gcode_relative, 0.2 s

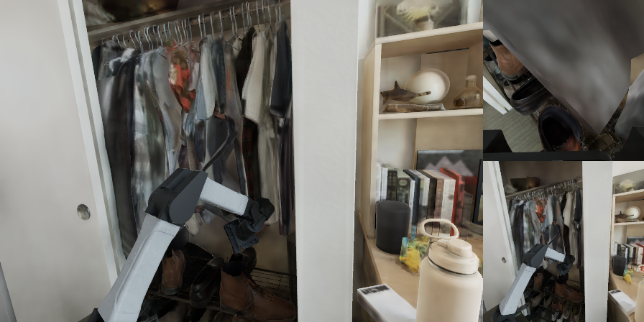R 496 47 23, 34 70 -63, 92 -38 7, 44. Camera -111 -440 492, 79 59 -18, 59 -80 -6

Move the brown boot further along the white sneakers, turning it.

G91 G1 X6.1 Y5.5 Z-2.5 A-0.6 B-0.6 C5.8 S44.2
